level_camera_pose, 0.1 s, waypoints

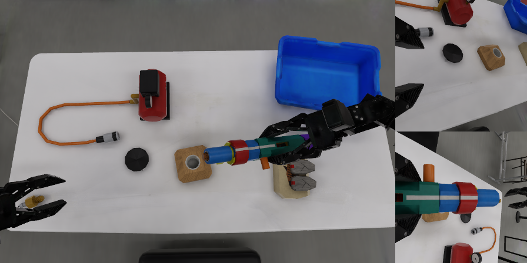R 162 647 137, -78 61 -16, -20 0 98, 46. L -355 708 38, 63 71 31, -4 43 -90, 54. Camera 849, -1 96 27, 100 1 0
R540662284422561484480500598046 L411677260563571531496543410054

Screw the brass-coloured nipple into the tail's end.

R540662284422560484480500598035 L403681258560574530504536407055
